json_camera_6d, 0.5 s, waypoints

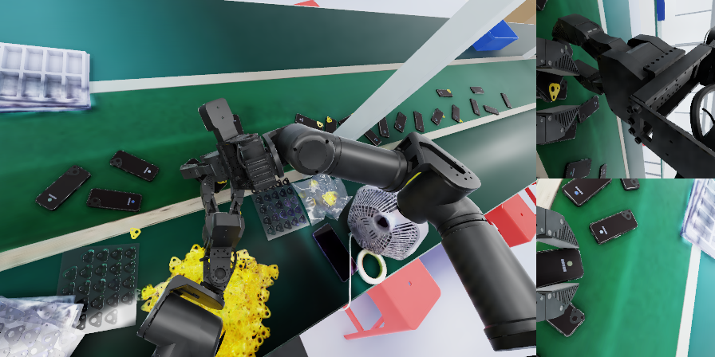R -184 -34 654, -67 1 74, 65 -46 60, 50. L -112 -4 639, -12 -79 61, 94 11 33, 42. Camera 691, 34 -40 -85
{"right": {"position": [-0.184, -0.034, 0.654], "rotation": [-0.347, -0.888, -0.303, 0.653, -0.460, 0.602], "gripper": 0.050}, "left": {"position": [-0.112, -0.004, 0.639], "rotation": [0.325, -0.607, -0.725, 0.939, 0.114, 0.326], "gripper": 0.042}}

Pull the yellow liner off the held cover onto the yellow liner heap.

{"right": {"position": [-0.183, -0.034, 0.654], "rotation": [-0.351, -0.881, -0.317, 0.645, -0.473, 0.599], "gripper": 0.007}, "left": {"position": [-0.114, -0.001, 0.651], "rotation": [0.326, -0.607, -0.725, 0.938, 0.115, 0.326], "gripper": 0.042}}
